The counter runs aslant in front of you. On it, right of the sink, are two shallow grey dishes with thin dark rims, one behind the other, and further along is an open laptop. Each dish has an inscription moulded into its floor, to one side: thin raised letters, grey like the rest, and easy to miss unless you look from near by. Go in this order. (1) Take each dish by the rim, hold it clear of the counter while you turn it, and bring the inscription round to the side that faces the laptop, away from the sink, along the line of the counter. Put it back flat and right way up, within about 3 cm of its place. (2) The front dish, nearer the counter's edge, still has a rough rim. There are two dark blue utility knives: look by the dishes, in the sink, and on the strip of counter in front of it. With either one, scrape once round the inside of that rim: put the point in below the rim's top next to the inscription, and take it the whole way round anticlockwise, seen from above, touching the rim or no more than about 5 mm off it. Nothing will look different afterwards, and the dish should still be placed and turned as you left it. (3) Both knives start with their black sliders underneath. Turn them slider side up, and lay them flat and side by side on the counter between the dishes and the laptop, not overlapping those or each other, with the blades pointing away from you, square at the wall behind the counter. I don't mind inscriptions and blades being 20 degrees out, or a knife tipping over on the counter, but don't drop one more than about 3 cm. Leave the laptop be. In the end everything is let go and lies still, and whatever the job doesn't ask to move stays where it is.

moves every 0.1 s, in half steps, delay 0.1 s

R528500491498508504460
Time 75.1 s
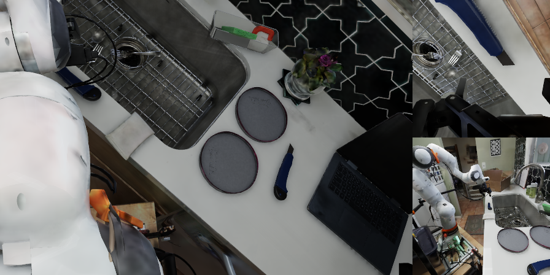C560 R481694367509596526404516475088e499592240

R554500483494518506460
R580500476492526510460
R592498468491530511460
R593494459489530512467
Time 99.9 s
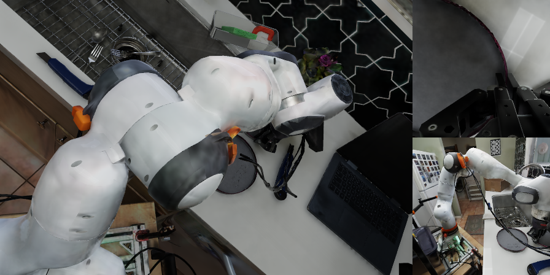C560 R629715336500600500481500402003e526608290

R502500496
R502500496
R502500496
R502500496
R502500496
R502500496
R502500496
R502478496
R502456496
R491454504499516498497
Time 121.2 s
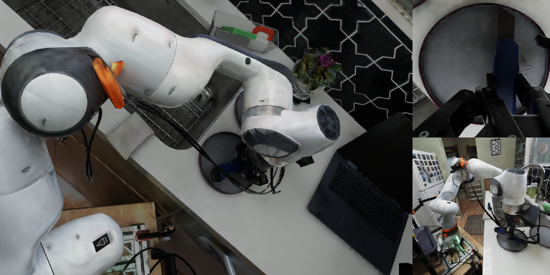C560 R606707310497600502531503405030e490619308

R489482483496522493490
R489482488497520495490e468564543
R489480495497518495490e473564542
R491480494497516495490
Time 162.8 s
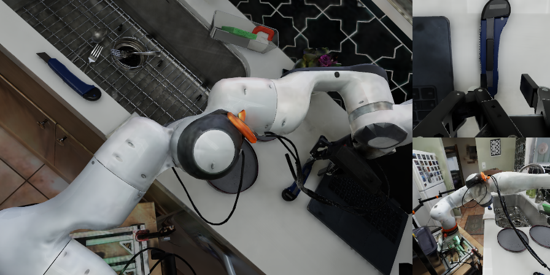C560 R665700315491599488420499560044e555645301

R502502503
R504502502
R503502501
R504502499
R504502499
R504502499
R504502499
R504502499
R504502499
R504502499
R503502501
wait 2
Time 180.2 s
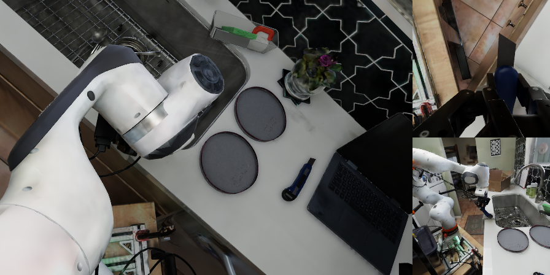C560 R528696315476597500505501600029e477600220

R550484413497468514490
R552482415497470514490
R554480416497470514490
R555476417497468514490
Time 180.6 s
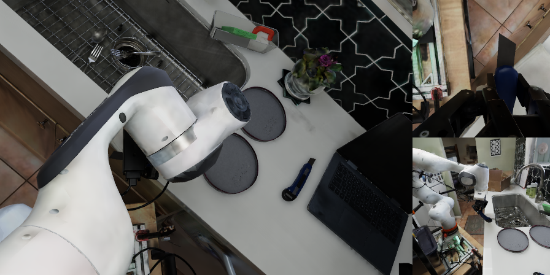C560 R536695303471596497491501600029e477601219

R557476419496468515490
R558478421494470516490
R560480421494470516490
R565480421492470517490
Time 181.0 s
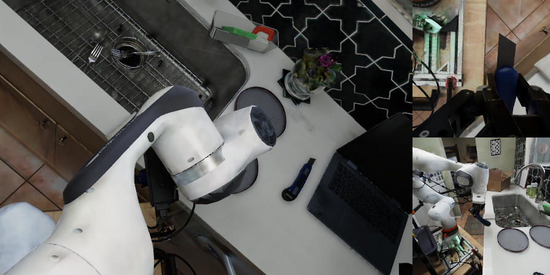C560 R544694291468594492478500597029e479600219

R567480420492468517490
R567480420492470517490
R567480420491470518490
R568482418489470517490
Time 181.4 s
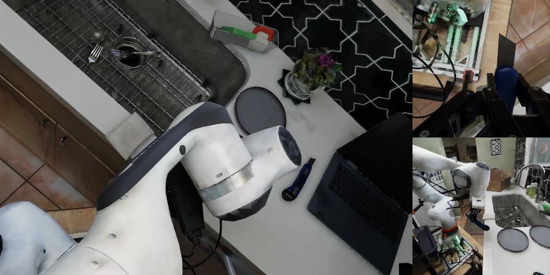C560 R553692279464592486464500593029e482598222

R568482418489470517490
R568482418489470517490
R567482420489470517490
R567482420489470517490
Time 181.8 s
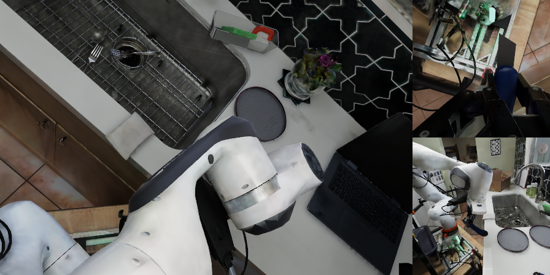C560 R561691268462590479452501588029e487596226

R567482420489472517490
R567482420488472515490
R567482420488472515490
R567482420488472515490
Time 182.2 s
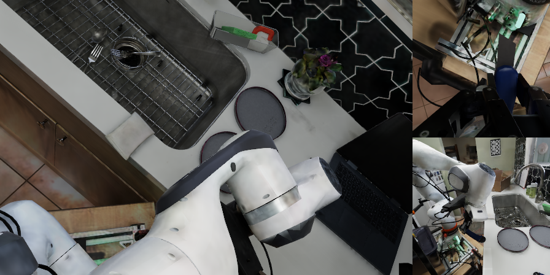C560 R570691257462588471440501580029e492594230

R567482420487472516490
R568482418487472516490
R570482417487472516490
R570482417487472516490
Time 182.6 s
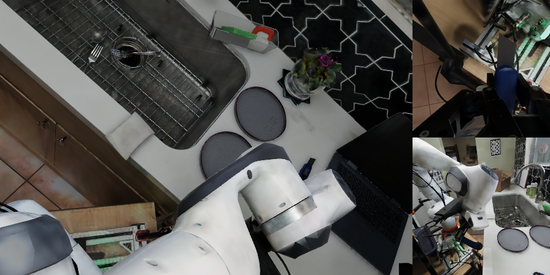C560 R579690245463585462430501571029e497593234

R568490421487474516490
R565496428487476516490
R556518451486480514490
R549534469486486512490
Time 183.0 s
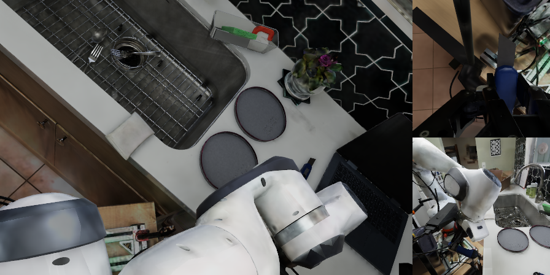C560 R586690235462581454423500563029e503592238

R542538484489490509490
R535538491490492507490
R530532494492494506490
R527526497493496504490
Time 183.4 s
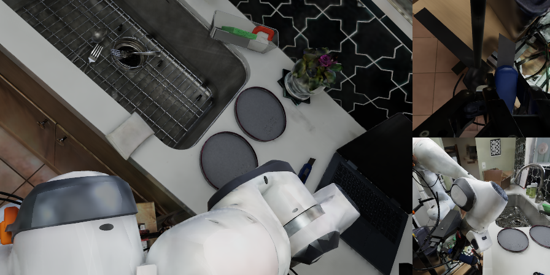C560 R588697234461577450421500561029e509592243

R525520498493496504490
R523516499495496503490
R522516500
R520516501497498502490
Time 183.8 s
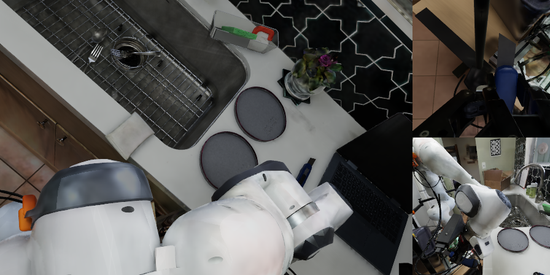C560 R589700234461576448420500560029e512593247

R521516503
R518512502
R517506503
R517502503
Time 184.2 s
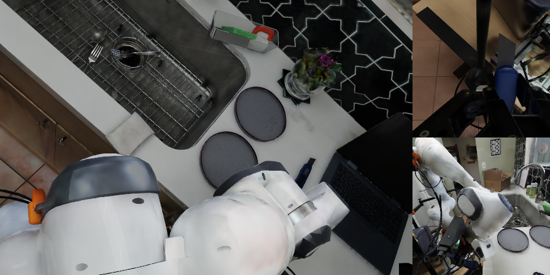C560 R590702234460575447420500560029e514593248

R515500504
R515498504
R515498504
R514500503
R509500503
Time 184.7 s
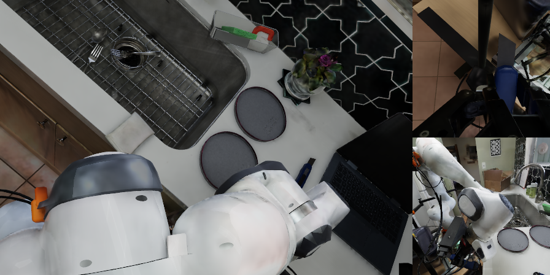C560 R591702234461575446420501560029e515593249

R504502502
hold
hold
hold
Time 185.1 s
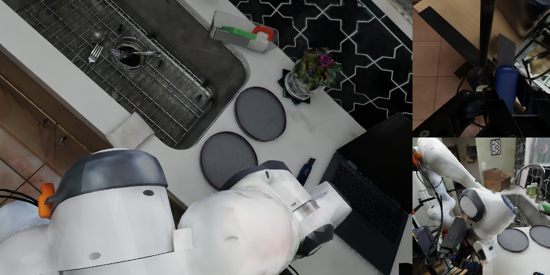C560 R592702234460574446420500560029e516593250

hold
hold
R512490518
R524482537
R536468550
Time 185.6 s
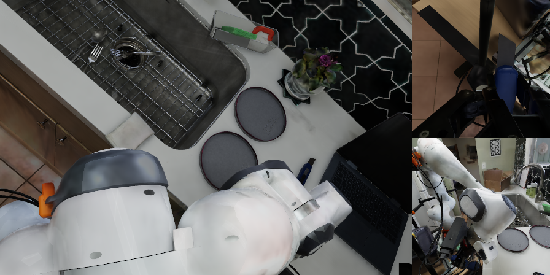C560 R593702236461576447420500560029e517594251

R542458556
R543456560496500505490
R548456569
R552464574
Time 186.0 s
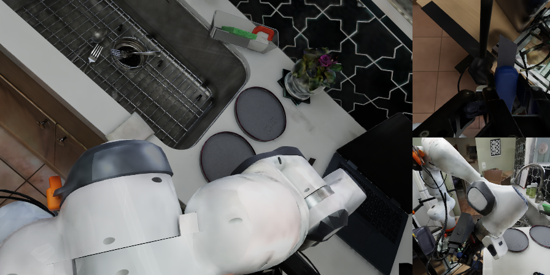C560 R599696243461576447420500560029e519594254

R551472577
R554482577
R553488575
R552496574
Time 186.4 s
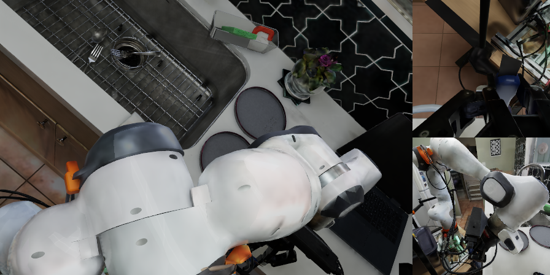C560 R606692253461576447419500559029e525597261

R552502571498502501490
R554506574507502496490
R558510577515500490490
R562510581524500482490
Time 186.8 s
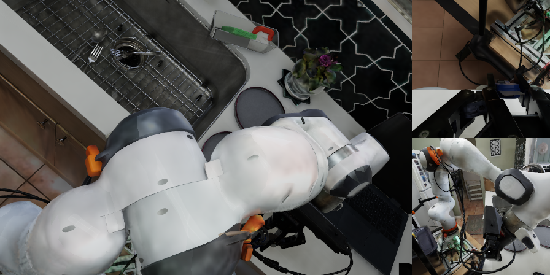C560 R613693263462578449420500560029e529600267

R567510585530500477490
R569508586532500476490
R568508584532500476490
R567508583529500478490
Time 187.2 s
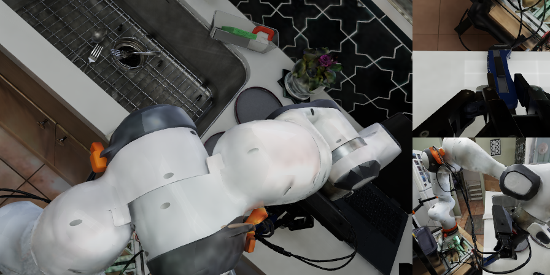C560 R622694275472588462419500559029e531601268

R565508579526500481490
R563510576521502484490
R563512576517502486490
R564514575517502489490
